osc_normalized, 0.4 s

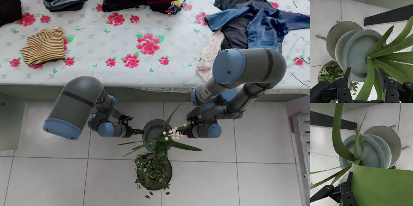R -203 -156 -13, 3 52 -85, 1 -86 -52, 50. L -202 107 -11, 3 -51 -86, -1 -86 51, 50. Camera -276 8 1126, 24 -1 -97, 0 -100 1

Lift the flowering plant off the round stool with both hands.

[-0.050, -0.018, -0.133, 0.017, 0.020, 0.007, -0.13, -0.050, -0.005, -0.137, -0.018, 0.018, 0.001, -0.15]
